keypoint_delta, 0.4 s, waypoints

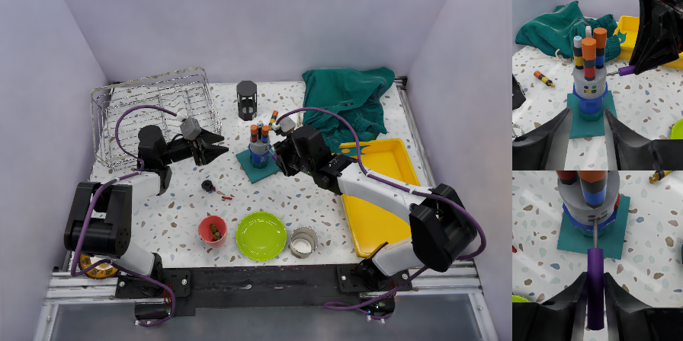R 67 826 498, -49 59 64, 79 0 61, 17. L -98 772 520, 92 2 39, 39 0 -92, 31. Camera 961, 0 87 49, 100 0 0

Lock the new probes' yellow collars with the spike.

R468501483563497548542498516 L500500500502500496498500504
